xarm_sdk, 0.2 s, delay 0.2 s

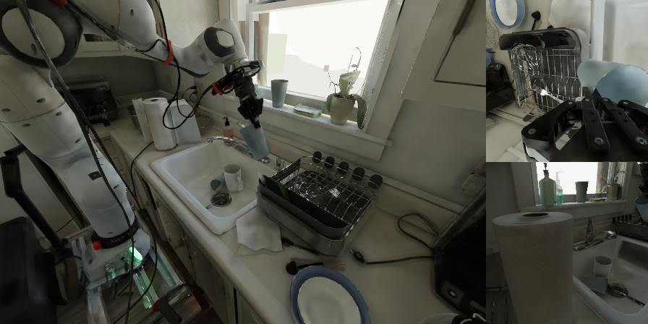R 501 -149 305, -2 -48 -88, 8 87 -48, 3. Camera 6 -600 576, 58 61 -54, 72 -69 -1
arm.set_servo_cartesian([501.1, -148.5, 305.3, -151.3, 1.4, 175.3])
arm.set_gripper_position(35)

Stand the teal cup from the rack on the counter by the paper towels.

arm.set_servo_cartesian([450.2, -26.6, 293.5, -159.0, 0.2, 177.4])
arm.set_gripper_position(2)
